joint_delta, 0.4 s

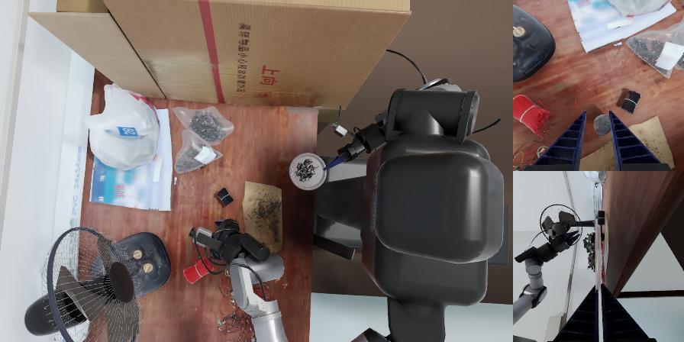R joints 27 -24 32 -55 7 -80 3, 95 -134 36, 84 55 0, 0 0 -100, 6. L joints -74 59 -79 -110 45 54 23, 463 94 150, 53 -24 -81, -35 -94 5, 36. Camera 340 -24 1163, 0 -7 -100, -100 -7 0

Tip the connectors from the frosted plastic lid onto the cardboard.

R528463525419469537489494 L489512500524503505514504
